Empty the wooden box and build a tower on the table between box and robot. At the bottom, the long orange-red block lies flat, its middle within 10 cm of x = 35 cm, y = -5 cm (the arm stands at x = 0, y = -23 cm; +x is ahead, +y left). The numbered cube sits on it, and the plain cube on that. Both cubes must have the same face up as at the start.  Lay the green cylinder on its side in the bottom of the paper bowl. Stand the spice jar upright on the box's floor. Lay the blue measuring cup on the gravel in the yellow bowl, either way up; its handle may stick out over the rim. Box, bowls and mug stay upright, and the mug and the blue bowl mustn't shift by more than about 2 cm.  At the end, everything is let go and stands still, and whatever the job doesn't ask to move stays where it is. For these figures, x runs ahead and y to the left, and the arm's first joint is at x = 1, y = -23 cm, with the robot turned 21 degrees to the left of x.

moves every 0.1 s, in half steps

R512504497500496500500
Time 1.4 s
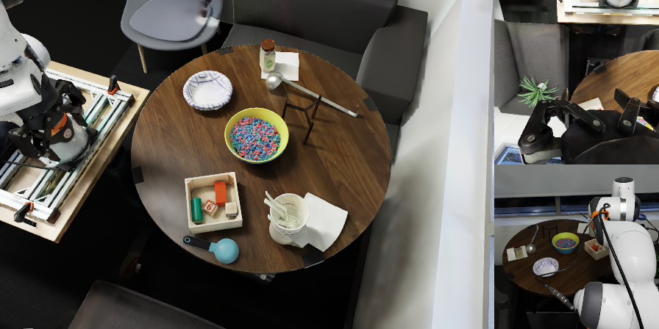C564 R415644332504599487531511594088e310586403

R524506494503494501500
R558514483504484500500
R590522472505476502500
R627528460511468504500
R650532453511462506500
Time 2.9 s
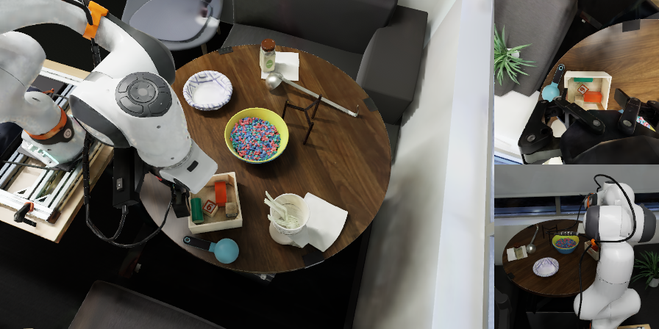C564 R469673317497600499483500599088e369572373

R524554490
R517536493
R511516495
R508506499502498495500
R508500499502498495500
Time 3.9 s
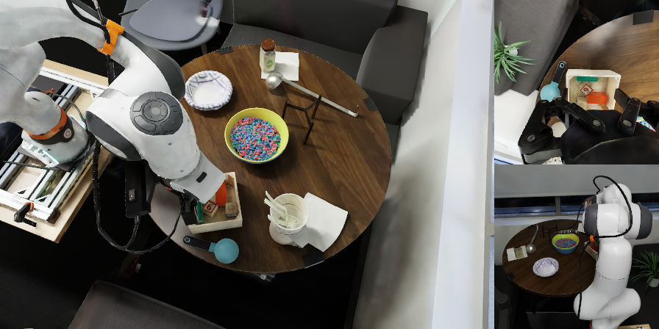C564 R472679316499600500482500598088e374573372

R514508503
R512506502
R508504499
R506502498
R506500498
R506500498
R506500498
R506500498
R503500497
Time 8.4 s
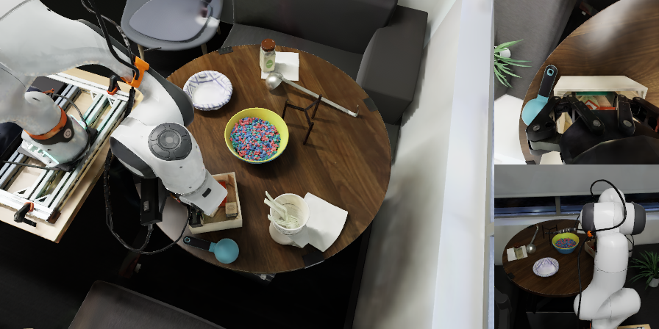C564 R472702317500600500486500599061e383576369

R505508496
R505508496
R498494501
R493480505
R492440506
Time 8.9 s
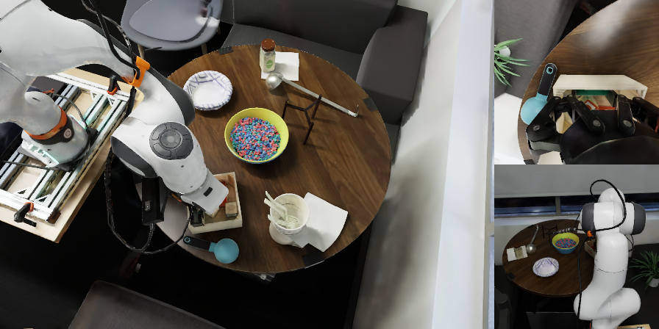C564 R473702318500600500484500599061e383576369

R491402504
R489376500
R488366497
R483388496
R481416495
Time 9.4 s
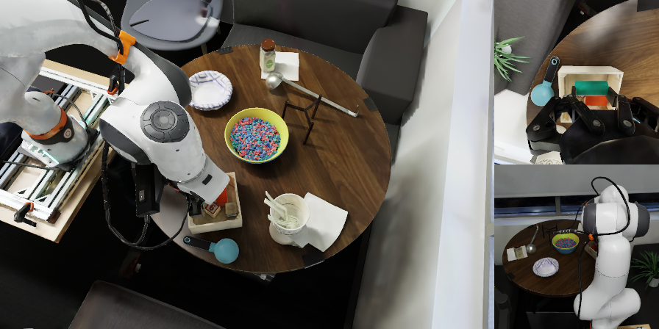C564 R474686319501600502484498599061e377574371

R478448494
R479468492495502504490
R479478492495502504490
R481480491495502504490
R481480491495502504490
R481480491495502504490
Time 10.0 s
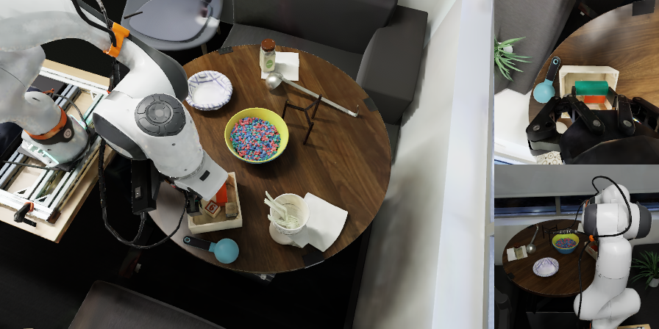C564 R473683319500600501483499599061e375573372

R484480494497504503490
R488484497
R494490501
hold
hold
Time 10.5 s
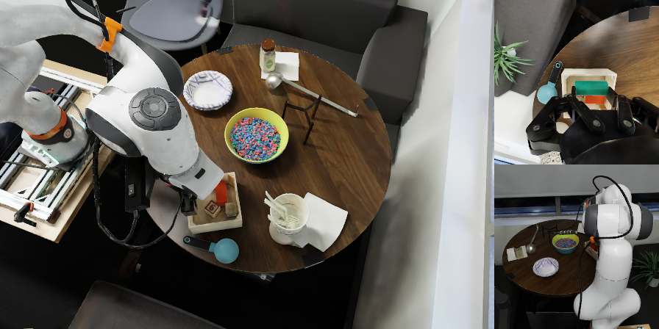C564 R472680318499600500485500599061e373572372

R501506502
R500506500
R500506500
R500506500
R500506500
R500506500
R502504499
R502504499
R504502498
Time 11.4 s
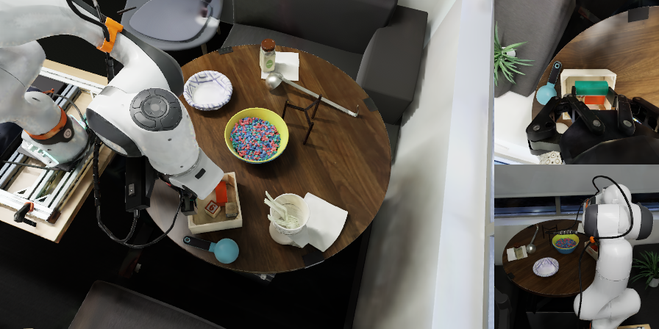C564 R471680318499600501485499599061e373573372

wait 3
R504500498
hold
R505498511499502498490
R504498524499506498490
R505498563500516500490
R505496598500524500490
R501494637499534498490
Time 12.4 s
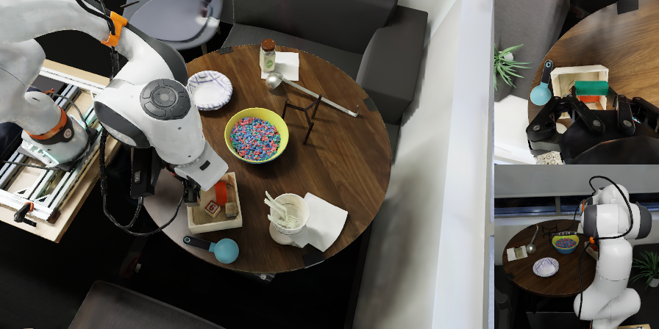C564 R474681326498600501493499600061e373572373

R496488661499538498490
R490484672497542499490
R485484672497544497490
R484484668497544497490
R482486665498546496490
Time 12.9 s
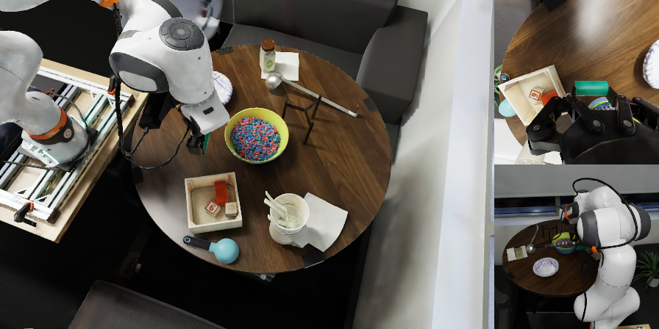C564 R476680358498600501520500598061e367571379

R485488661498546496490
R487488661499546498490
R488490664501546497490
R489490666501546497490
R489506660504546498490
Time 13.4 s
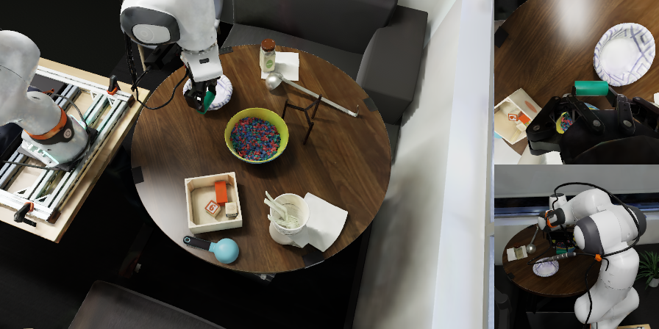C564 R476679389499600499547502589061e364570384

R490520653504544498490
R494546622506534499490
R496572597506524499490
R497594564507514501490
R498606540505508502490
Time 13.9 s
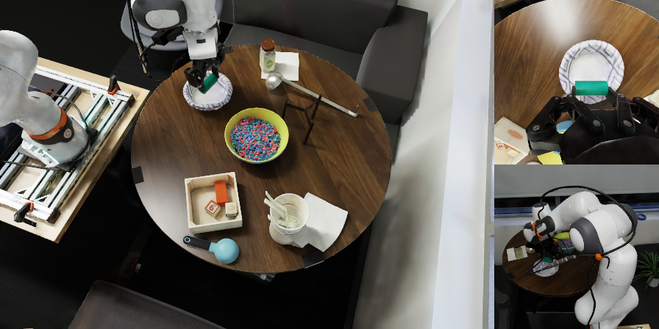C564 R476688409500600499560500580061e369571386

R497594523503506503490
R497580512
R497556508
R498538505
R497520503
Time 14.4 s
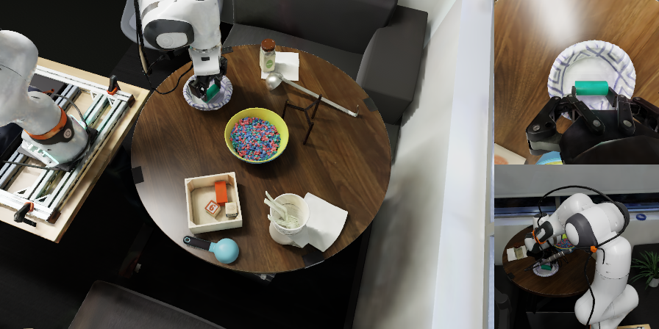C564 R476701411499600501562500578061e377573386

R496508502
R494502502
R494500501
R489502505
R485504505
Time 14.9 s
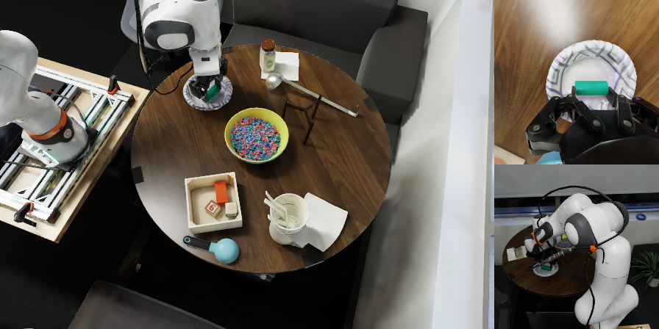C564 R476702411499600501562500578061e378573386

R485504505500500500514
R485504505500500500512
R486504504500500500512
R488502503500500500506
R493498499
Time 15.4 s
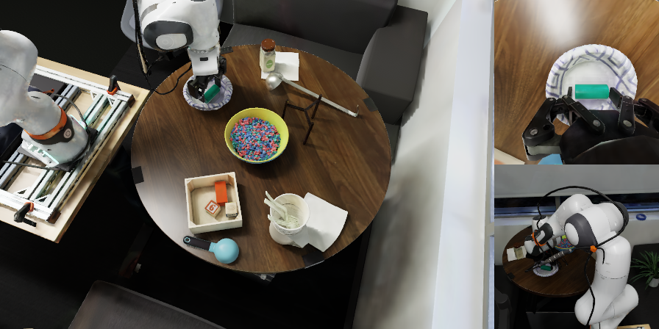C564 R475703412499600500562500579073e378573387

R495496498
R495496498
R497496497
R497496497
R497496497
hold
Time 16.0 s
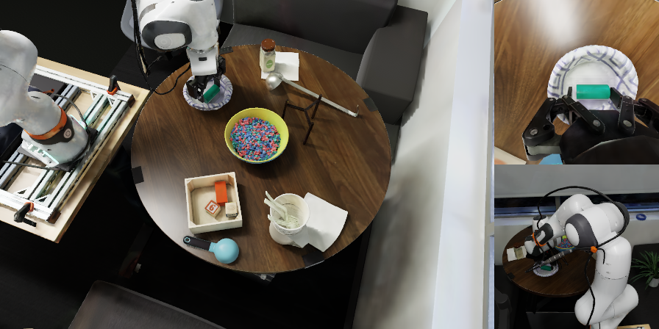C564 R474703411499600500562500579073e377573387

hold
hold
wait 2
R501488502
R501472502
R503434488
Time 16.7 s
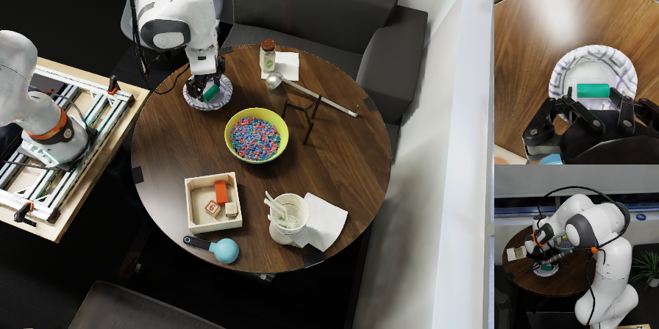C564 R475701411500600500562500578073e375572386

R503398477
R507384436502512504471
R512382401503524503471
R517418364503536503474
R520452341503544503484
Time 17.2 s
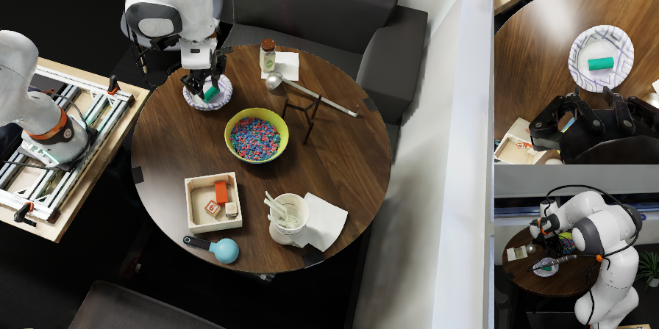C564 R477683395502600499573499569046e365571385

R522482334504550505494
R524498335505554507500
R525502337505554507500
R532504338503556507500
R537506338503556507500
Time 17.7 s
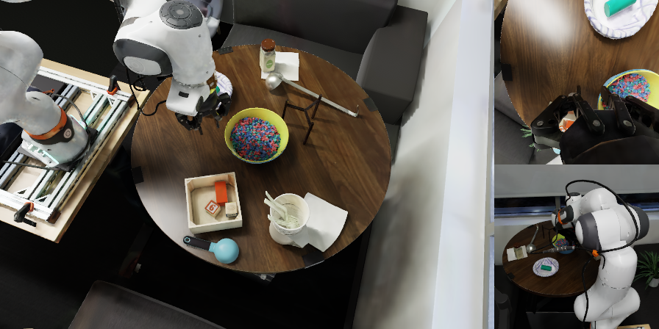C564 R479681363503600500591497540044e366571381

R540508335503556507500
R538514342503552507500
R539520348503550507500
R534530378503534507500
R531540401503522507500
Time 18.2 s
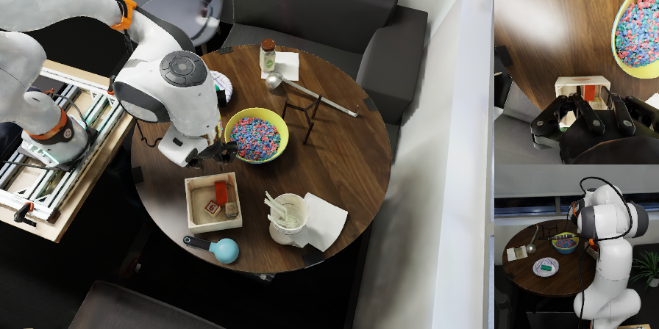C564 R482682335503600500599497512044e375573375

R528544440503512507500
R526542465503506507500
R523532483502502506500
R521520489
R519512489
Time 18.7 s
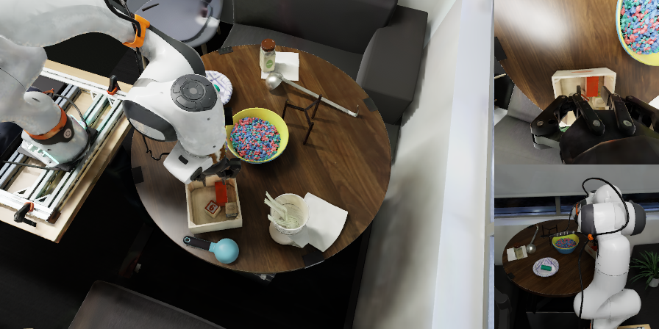C564 R483687330501600500600499509044e380575372

R518508490
R518508490
R516510491
R518514486
R519516483
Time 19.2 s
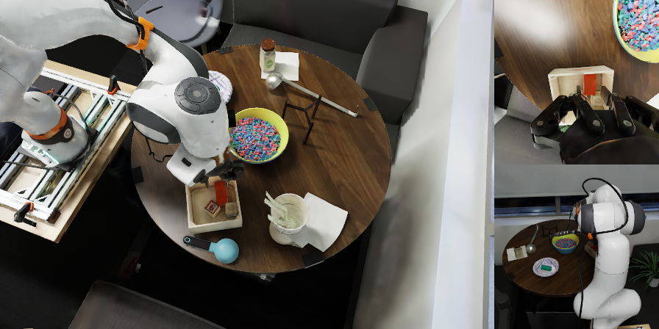C564 R485688328501600500600499508044e382575371

R512512488
R508506494
R504500500
R502498504
R500496504
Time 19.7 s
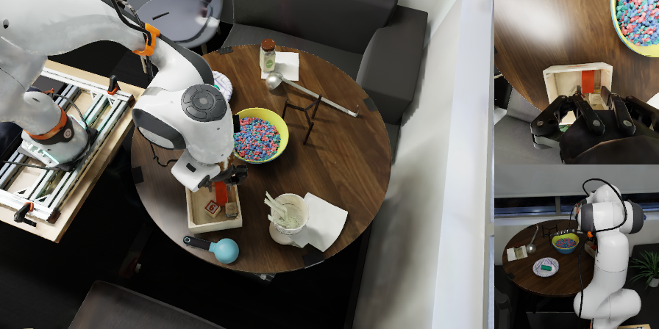C564 R487689326500600500600500508044e385576370

R498498505
R498498505
R497498503
R497498503
hold
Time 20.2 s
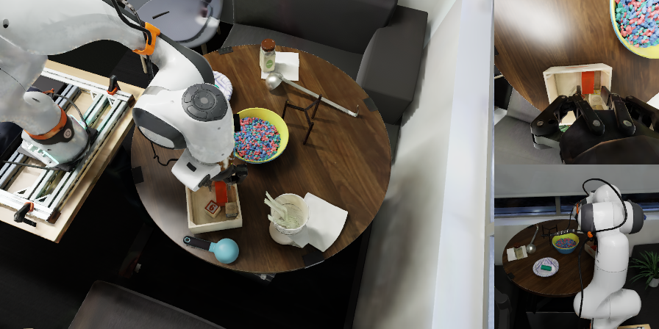C564 R487689327500600500600500508044e385576370

hold
hold
hold
R494506502500494500500
R492514506500488500500
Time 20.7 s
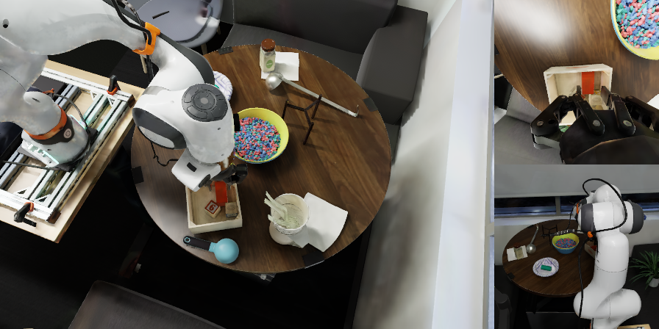C564 R487689327500600501600500509044e385576370

R492524508500490500500
R492536506500494500500
R493544505
R496546502
R500548500
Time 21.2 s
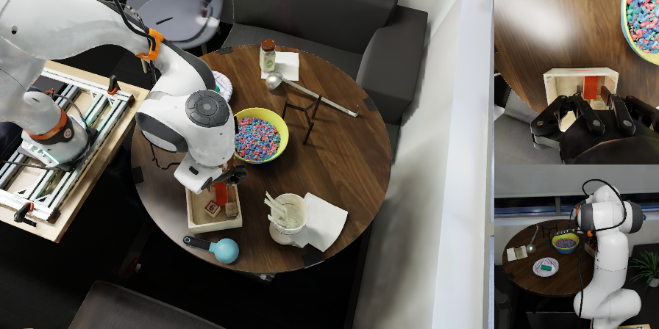C564 R486694328498600502599502513044e386577370

R500546500
R500542500
R500536500
R500524500498500494460
R500516500498500494460
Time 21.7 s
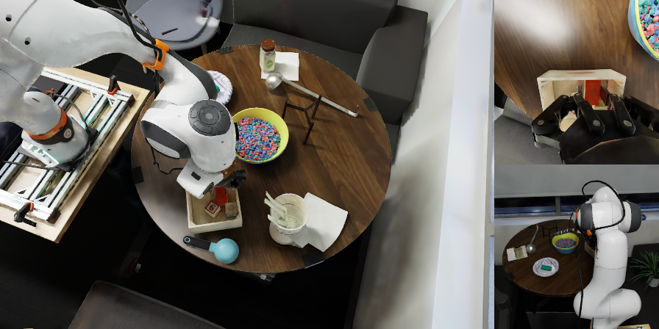C564 R486700328498600502599502513035e389578369

R498510501498500494460
R498508501498500494469
R498508501498500494472
R496508502498500496472
R494508502499500498472
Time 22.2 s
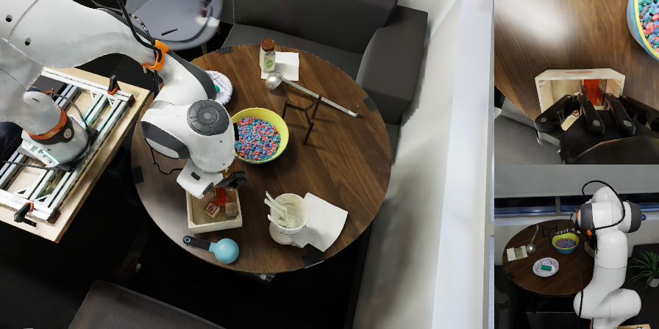C564 R486700328499600501599501513029e389578369

R494508502
R494508502
R494508502
R494508502
R496494506
R498482510
R498446510
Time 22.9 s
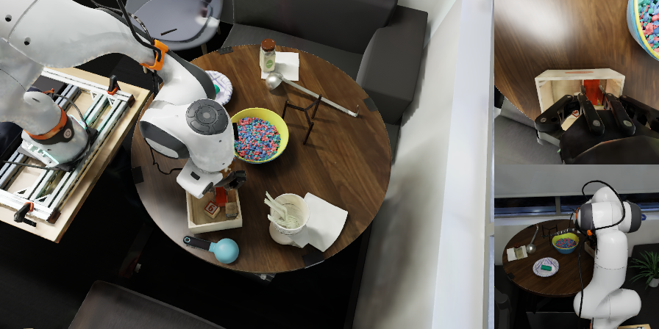C564 R487699328500600501599500513029e388578369

R497412508
R496392506
R495384504
R495404504
R494430502
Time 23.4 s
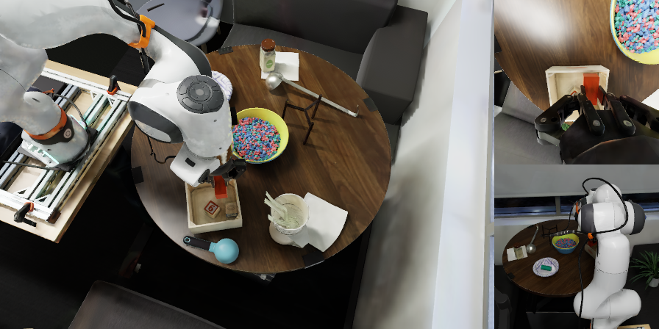C564 R487685328502600501599498513029e382575371

R494458502
R494476502
R496484502
R496486502
R496486502
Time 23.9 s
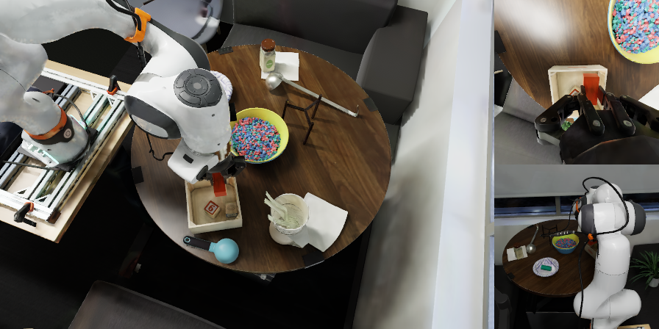C564 R486682329501600501599499513029e381575372

R496486502
R498486501
R500488500
R500492500
hold
